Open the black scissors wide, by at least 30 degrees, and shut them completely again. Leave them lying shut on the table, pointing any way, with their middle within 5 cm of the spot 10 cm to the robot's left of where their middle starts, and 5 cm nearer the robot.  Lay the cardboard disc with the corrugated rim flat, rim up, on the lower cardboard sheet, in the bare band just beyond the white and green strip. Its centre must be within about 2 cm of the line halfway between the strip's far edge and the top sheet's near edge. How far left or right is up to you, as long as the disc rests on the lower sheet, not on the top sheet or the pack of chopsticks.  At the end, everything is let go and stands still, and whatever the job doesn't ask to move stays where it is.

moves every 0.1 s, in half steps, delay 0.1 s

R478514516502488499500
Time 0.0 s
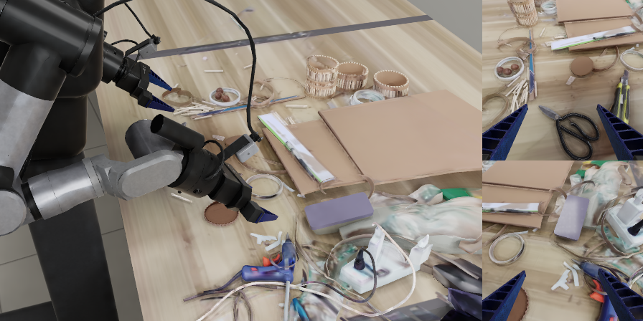C536 R513696480570561536547498412103e405647428 L457692575581557513516501401104e340630552

R456528532502474499500
R460528520501480502500
R463526521502482499500e510478454
R452530533504474499500
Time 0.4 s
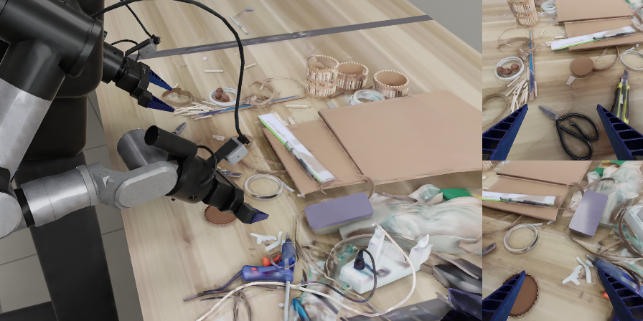C536 R506700485565559548560498420103e405644421 L457692575581557513516501401104e340630552

R459530522501480502500
R467524520500482500500
R462524525502480499500
R462526524502480499500
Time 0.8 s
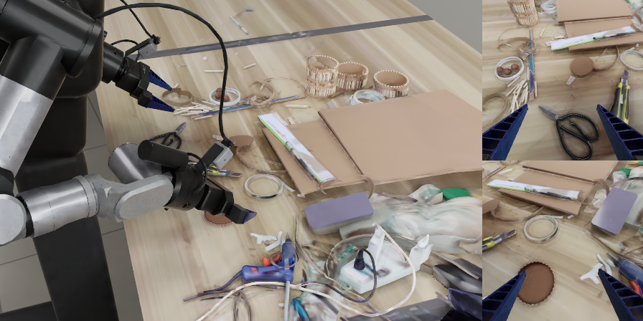C536 R497706491556558559573499432103e409640412 L457692575581557513516501401104e340630552

R479514513502488499500
R484512510500492500500
R482510515500490500500
R482512515503490501500
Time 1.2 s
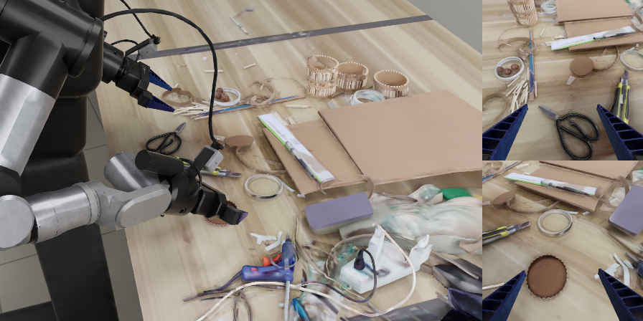C536 R493708494552558563578499437103e412639409 L457692575581557513516501401104e340630552

R487510511502492499500
R487510506500494500500
R490506508500494500500
R492506507500494500500
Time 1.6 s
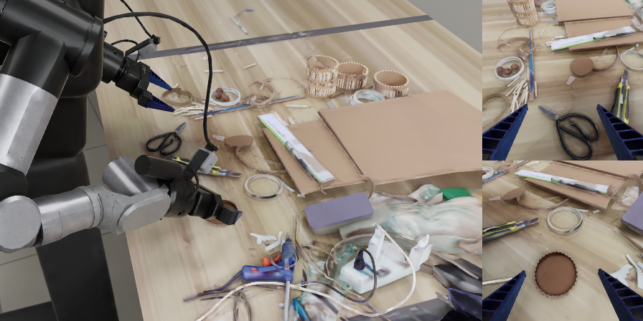C536 R490710496548558566581500441103e414638407 L457692575581557513516501401104e340630552

R490506508500494500500
R489506506500494500500
R495504504
hold
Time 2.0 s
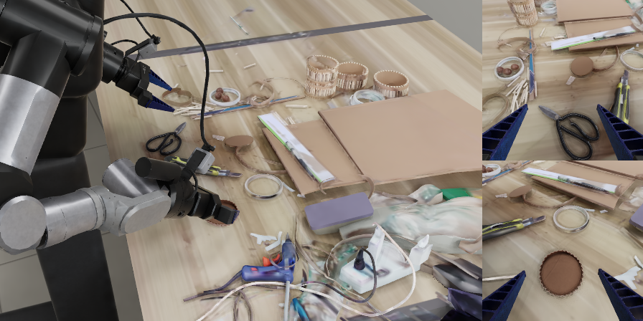C536 R489711496546558567583500444103e416638407 L457692575581557513516501401104e340630552

hold
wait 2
R502514506
R506524511
R506526511
